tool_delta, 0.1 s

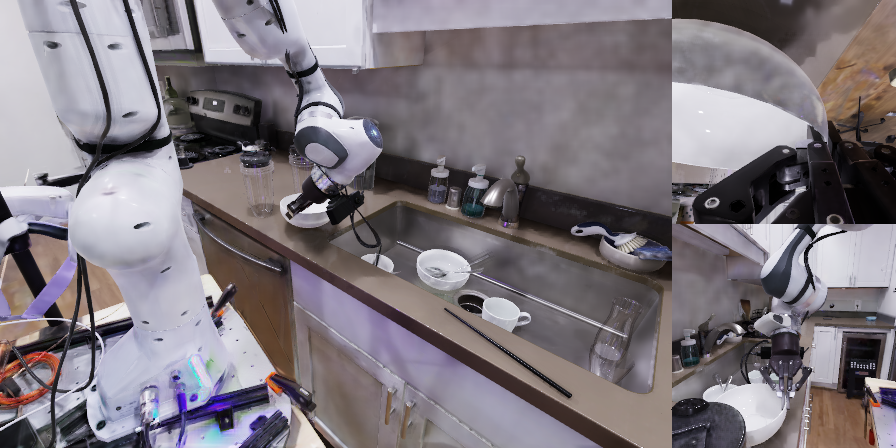R -129 392 801, -60 71 37, -52 1 -85, 5. Camera 480, -1 47 88, 100 1 0

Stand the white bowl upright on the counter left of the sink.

R500483515502499492495
